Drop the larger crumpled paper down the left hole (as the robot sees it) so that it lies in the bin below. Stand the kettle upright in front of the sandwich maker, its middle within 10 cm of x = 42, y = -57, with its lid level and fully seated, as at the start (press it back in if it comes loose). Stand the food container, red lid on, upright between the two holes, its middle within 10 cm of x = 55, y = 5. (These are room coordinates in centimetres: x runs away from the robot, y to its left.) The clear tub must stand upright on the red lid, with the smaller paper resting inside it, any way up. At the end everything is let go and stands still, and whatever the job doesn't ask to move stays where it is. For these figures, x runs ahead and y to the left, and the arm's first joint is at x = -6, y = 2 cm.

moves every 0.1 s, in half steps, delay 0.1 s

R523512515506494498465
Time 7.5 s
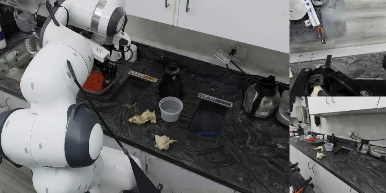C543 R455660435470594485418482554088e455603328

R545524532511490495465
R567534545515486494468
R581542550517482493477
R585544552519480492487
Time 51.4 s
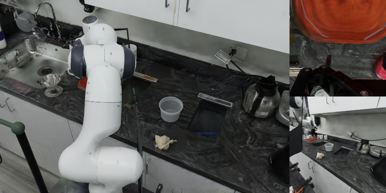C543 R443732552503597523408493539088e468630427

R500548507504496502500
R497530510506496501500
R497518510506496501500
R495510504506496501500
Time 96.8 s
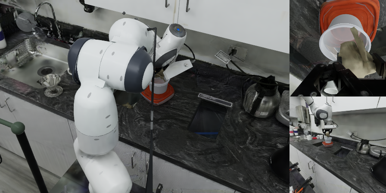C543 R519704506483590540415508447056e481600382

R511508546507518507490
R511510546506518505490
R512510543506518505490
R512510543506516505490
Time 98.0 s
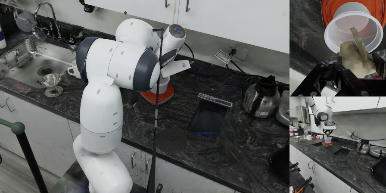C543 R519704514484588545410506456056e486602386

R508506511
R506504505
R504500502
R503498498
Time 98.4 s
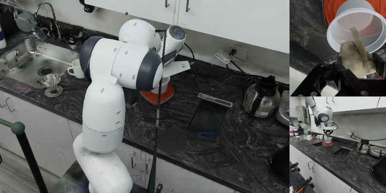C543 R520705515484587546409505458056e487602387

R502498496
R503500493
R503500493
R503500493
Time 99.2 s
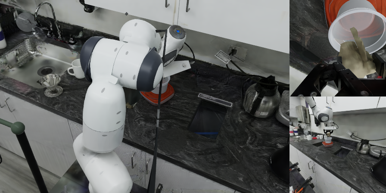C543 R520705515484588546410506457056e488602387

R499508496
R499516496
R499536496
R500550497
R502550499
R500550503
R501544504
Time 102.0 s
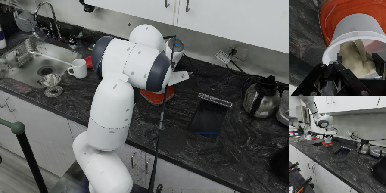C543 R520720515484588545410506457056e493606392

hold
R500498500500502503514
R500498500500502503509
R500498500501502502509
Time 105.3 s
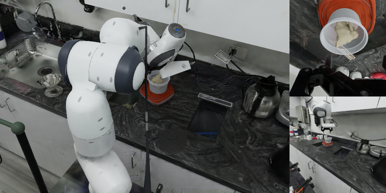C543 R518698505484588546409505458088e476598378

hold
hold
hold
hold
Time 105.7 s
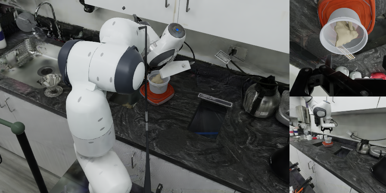C543 R518698505484588546409505458088e476598378

hold
hold
hold
hold
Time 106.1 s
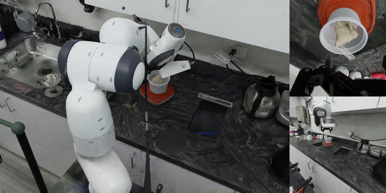C543 R518698505484588546409505458088e476598378

hold
hold
hold
hold
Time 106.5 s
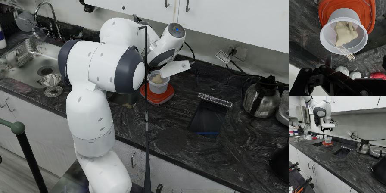C543 R518698505484588545410506458088e476598378

done
